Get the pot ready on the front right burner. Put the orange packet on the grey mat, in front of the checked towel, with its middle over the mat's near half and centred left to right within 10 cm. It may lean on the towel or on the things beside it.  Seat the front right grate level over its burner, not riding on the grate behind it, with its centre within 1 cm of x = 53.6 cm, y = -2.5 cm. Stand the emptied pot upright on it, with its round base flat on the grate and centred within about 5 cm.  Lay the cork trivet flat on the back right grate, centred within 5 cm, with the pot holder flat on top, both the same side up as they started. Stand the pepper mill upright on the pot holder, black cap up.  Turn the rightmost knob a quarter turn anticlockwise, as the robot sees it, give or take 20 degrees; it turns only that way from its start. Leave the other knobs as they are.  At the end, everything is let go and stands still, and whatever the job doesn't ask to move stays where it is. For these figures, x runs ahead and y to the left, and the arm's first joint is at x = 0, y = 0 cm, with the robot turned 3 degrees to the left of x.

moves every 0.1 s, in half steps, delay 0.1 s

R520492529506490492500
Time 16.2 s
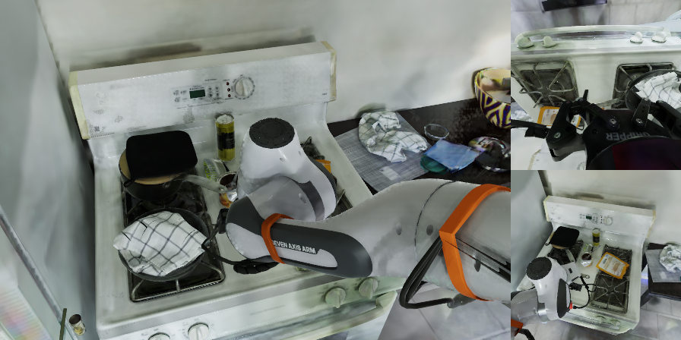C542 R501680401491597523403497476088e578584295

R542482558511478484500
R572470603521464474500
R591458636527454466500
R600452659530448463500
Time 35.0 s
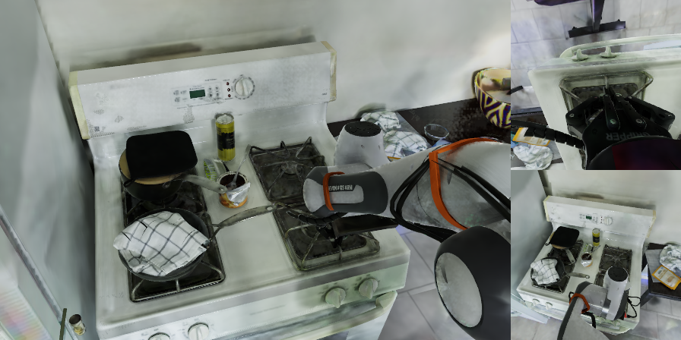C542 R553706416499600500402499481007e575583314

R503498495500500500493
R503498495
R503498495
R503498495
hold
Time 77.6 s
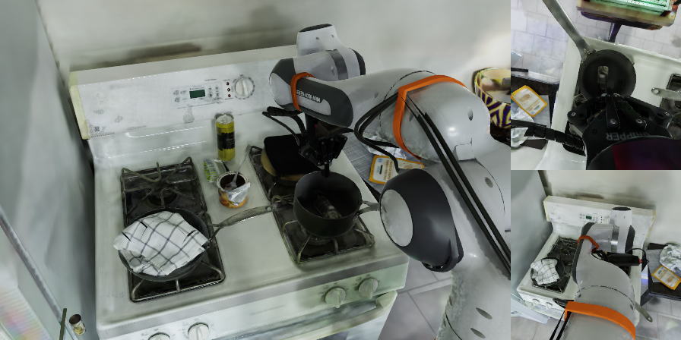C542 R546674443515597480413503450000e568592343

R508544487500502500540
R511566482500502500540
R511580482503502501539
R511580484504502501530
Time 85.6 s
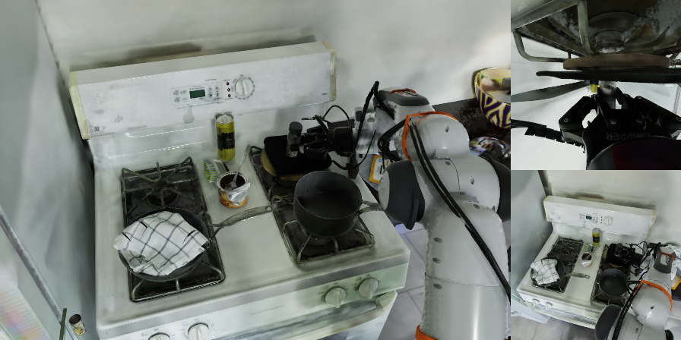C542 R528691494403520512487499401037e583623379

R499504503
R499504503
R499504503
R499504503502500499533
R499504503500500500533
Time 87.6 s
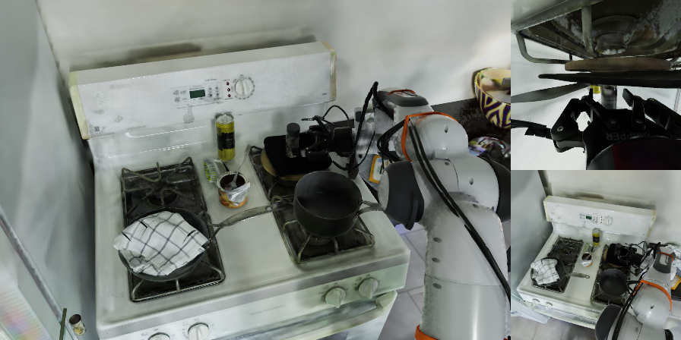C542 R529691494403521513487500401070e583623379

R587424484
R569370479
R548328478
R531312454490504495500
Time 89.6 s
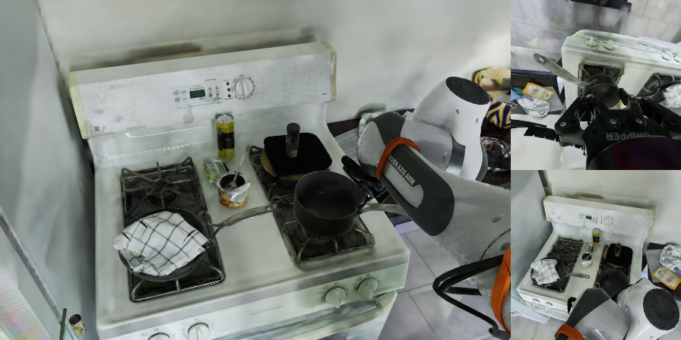C542 R564665408484596523409494459054e569591275

R531532416485524486500
R523528448490514495500
R520528464491510499500
R515526470492508501500
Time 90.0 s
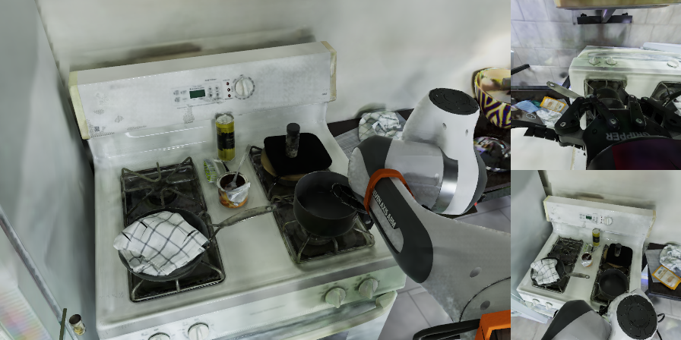C542 R567666398494598520405501469054e564597265

R513524470492506501500
R508518474494504500500
R505510482
R501504489
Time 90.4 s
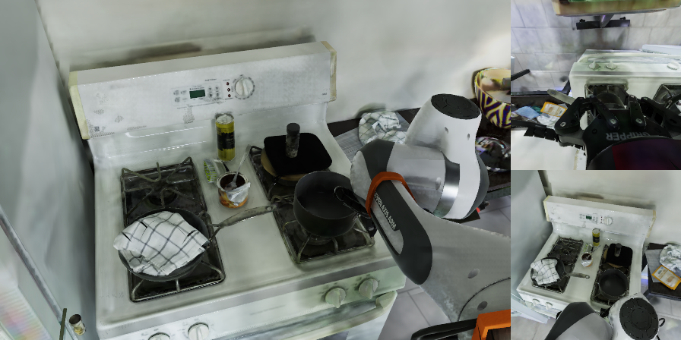C542 R569669396495598517404500471054e563598265

R499500496
hold
hold
R503500501e503498503
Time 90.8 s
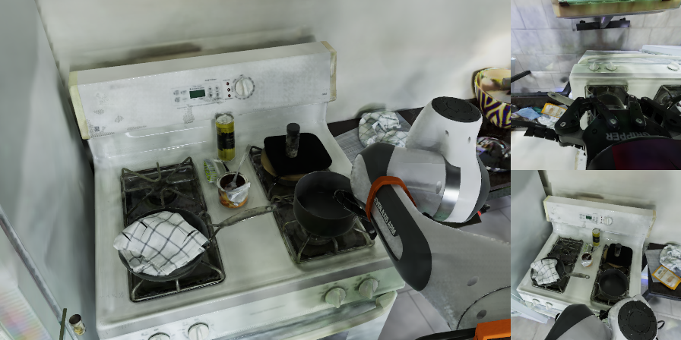C542 R569669394495598517404500472054e562599264

R513502502500502500500e515496501
R528504501501504497500e531494498
R545508502503508497500e555492495
R554514505506508498500e580490493
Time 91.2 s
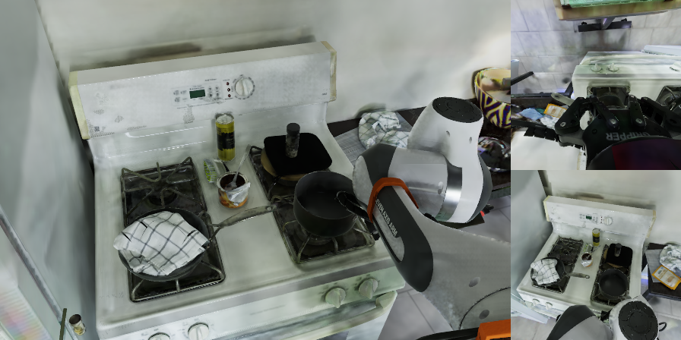C542 R572669394497599516404502474054e564598264

R556526511506508500500e604490495
R556540515508508499500e620490501
R553556520507506502500e633492509
R544572525507504502500e641494519
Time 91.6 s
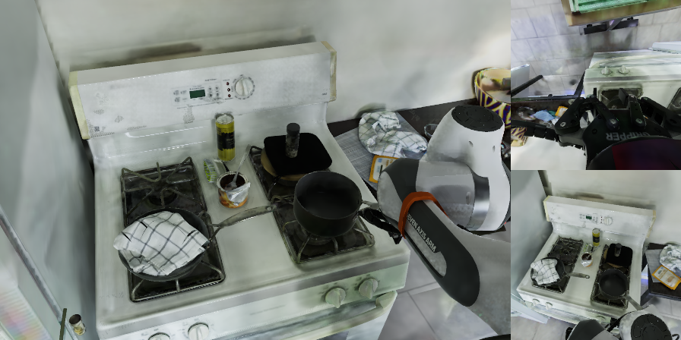C542 R584672393502598518402506480054e576598262

R532586527505502503500e643496531
R516598529e643498544
R498608526504498505500e640502553
R480616523504494507500e633506559
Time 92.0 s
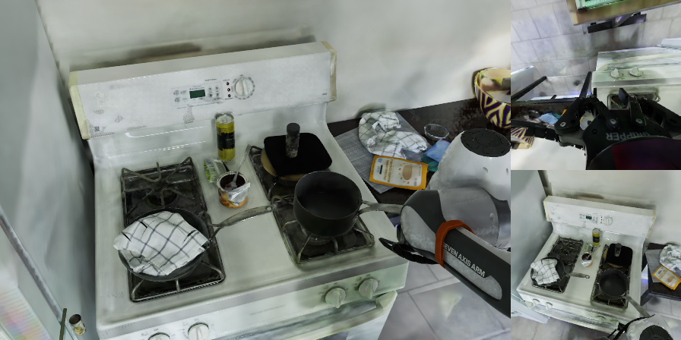C542 R592684395504598520402508482054e595598265

R464618518504492507500e625510566
R447616511503490510500e614512572
R436610504502488512500e600512574
R430602498502486512500e586512575
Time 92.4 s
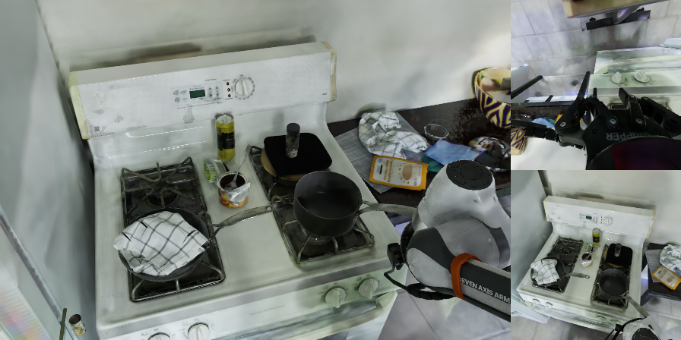C542 R589700396502598521402506480054e612600272

R432590493501488510500e572510571
R436576491501488510500e557508565
R444560491501490510500e541504556
R459542497501492508500e528500546
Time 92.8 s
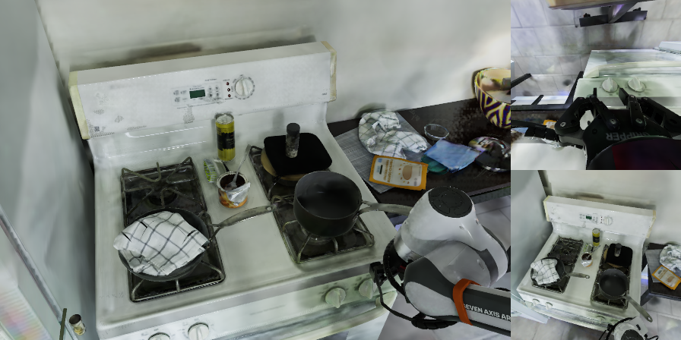C542 R582712395497598522403503475054e623603279

R473528501499496504500e515496533
R482516504
R487512506
R491510505
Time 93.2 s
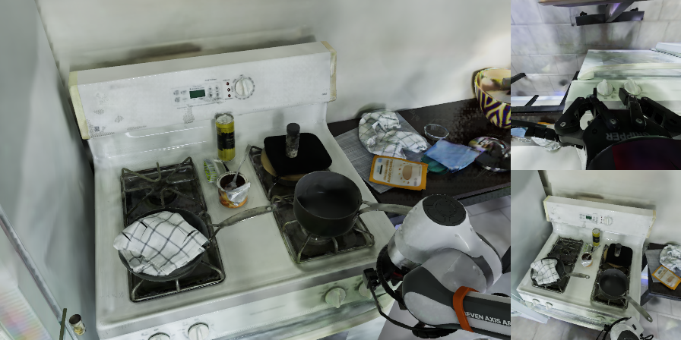C542 R578716393495598521404501473054e626604282

R491510505
R491510505
R492510507
R496508506
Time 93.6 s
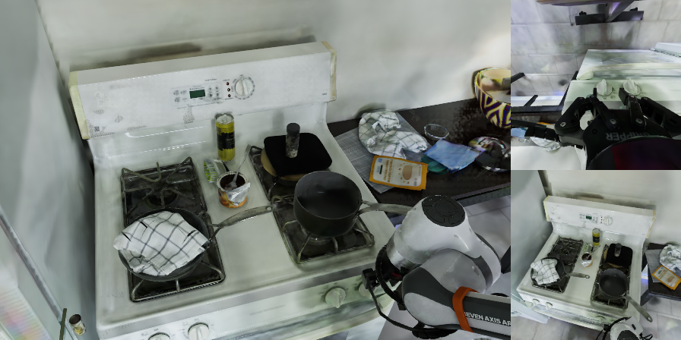C542 R577716393494597521404500472054e626604283

R499504504
R504500505
R504498505
R504496505
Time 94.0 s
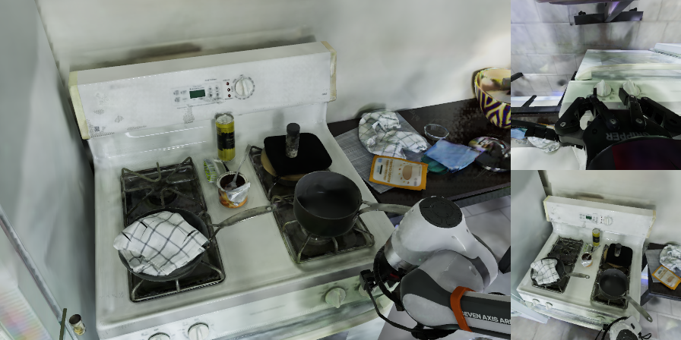C542 R576717394494598521404500472054e626603285

R501496504
R500498500
hold
hold
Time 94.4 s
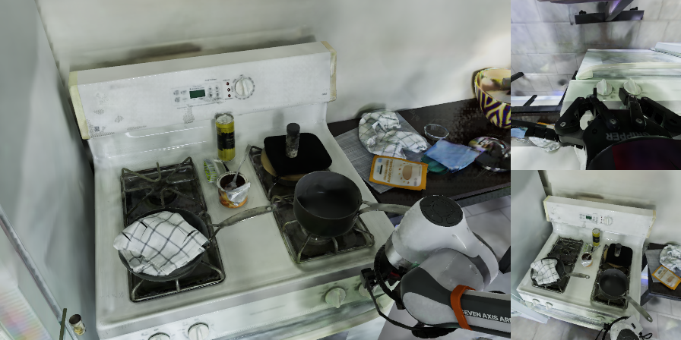C542 R577717394494597521404500472054e626602285

hold
R510528491495500497500
R520558485491500492500
R520572491491500492500
R515574499494500494500
R509552503496502493500e455454580
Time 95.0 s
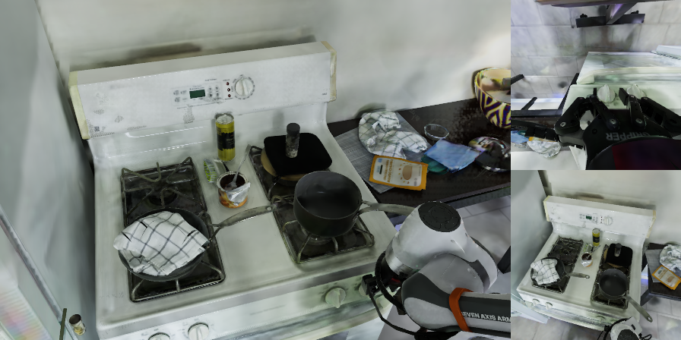C542 R579723393495598519404500472054e624600290

R506542513500502494500
R506526513e454464557
R503528516
R506522511e453470549
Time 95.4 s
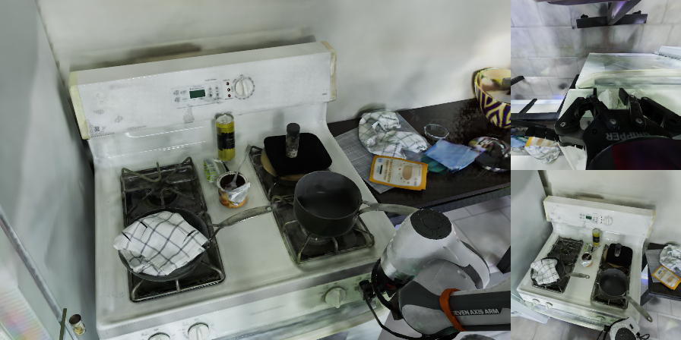C542 R579729394497598519404502472054e619594300

R503524510500500500500
R502516506e458478539
R499520504
R497518505503500495494
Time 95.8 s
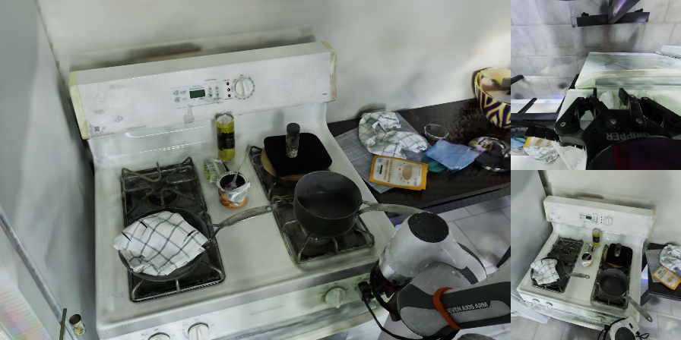C542 R579732395497598519404502472054e614591305

R499516503503500495494e449480538
R499516503503498491495
R498508507508498487495
R495500510511496484495
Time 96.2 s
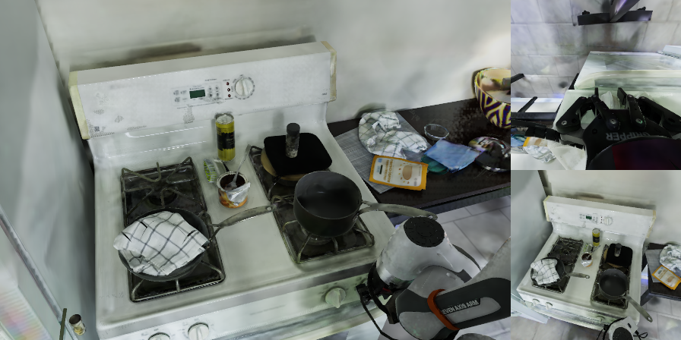C542 R578734396498598521404505471048e608589310

R497496511513496481489
R499496511514496479494
R503494510513496481489
R505496509513496481493
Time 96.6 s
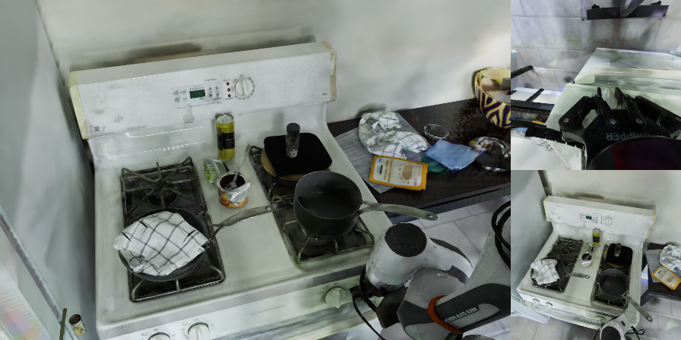C542 R576733397506596528407515468036e602587313

R510496505510498484489
R508496504506498487494
R506496504504500492484
R503496501503500495488
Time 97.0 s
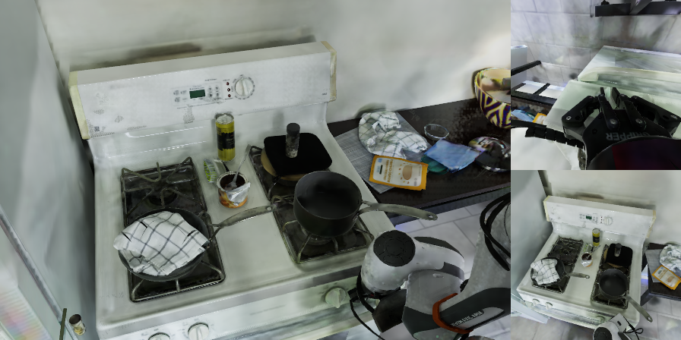C542 R576733398512594532409523467024e599586314

R501496502503500497488
R501496502501500497488
R501496502
R501496502
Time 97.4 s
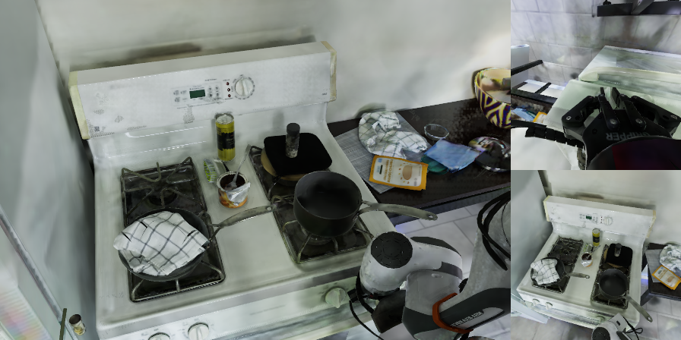C542 R577733398514594533409525467024e598586314

R501496502
R501496502
R501496502
R501496502
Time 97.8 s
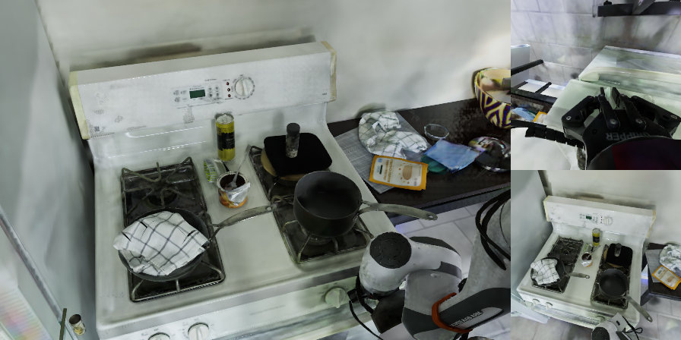C542 R577733398514593533409525467024e598586314

R501496502
R501496502
R501496502
R501496502
R501496502
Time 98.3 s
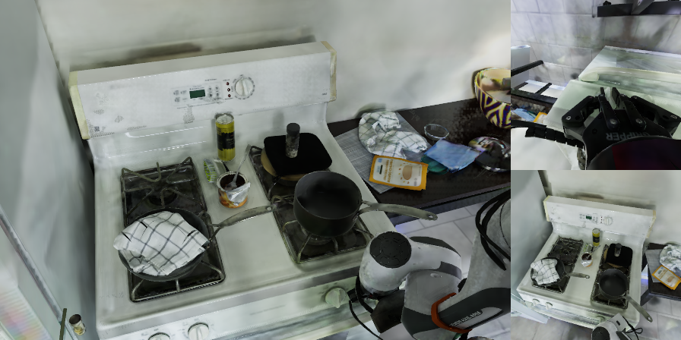C542 R577733398514594532409525467024e598586314

R501498502503498497490
R501498502504496492490
R500500500508494485490
R498500501510492480490
R500502500513492475490
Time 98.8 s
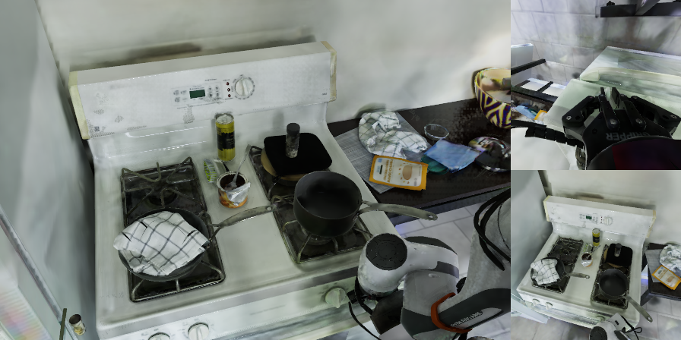C542 R577733398518592534411530466023e597585314

R500504500514490472490
R500504500515490470490
R502506499517488467490
R504506499516488465490
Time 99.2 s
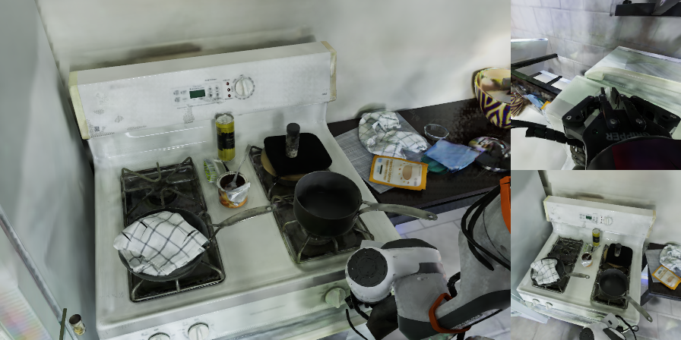C542 R577733398527588540417542464022e596585315

R504508499516486465490
R506508498515486463490
R506508500515484463490
R506508500515484463490
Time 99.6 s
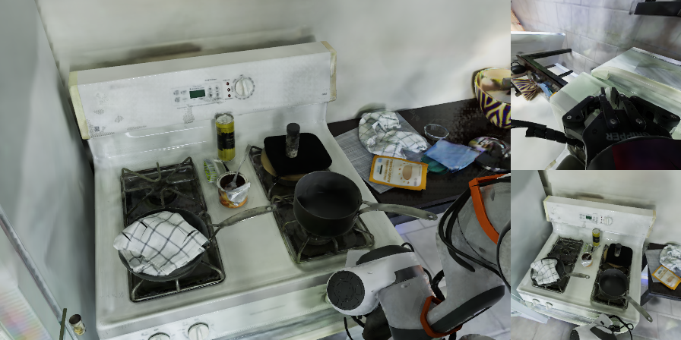C542 R578733398539579548427558463022e592585317

R509510501515484461490
R509510501515484461490
R509510501515482461490
R509508503513482462490
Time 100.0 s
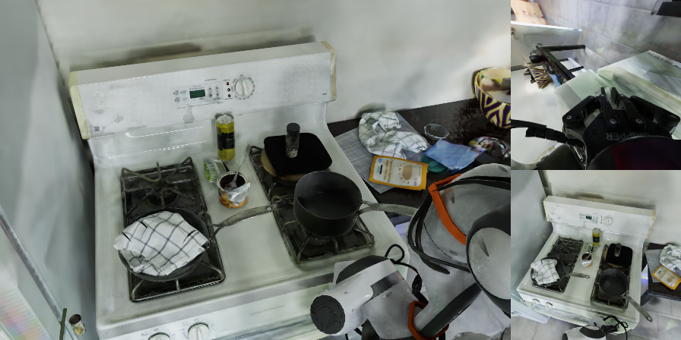C542 R579732398549567556443573463021e583584322

R509508503513482462490
R508508506513480462490
R507508508514480460490
R505508509514482460490
